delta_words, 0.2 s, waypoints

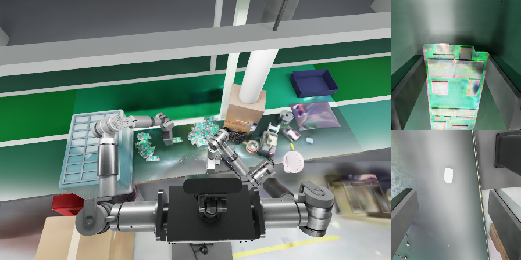R 88 1237 439, -1 100 -1, -7 -1 -100, 46. L -164 1279 645, 12 99 3, -9 -2 100, 38. Camera 1295, 0 87 49, 100 0 0

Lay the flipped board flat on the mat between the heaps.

R close 1 L near 1 open 15
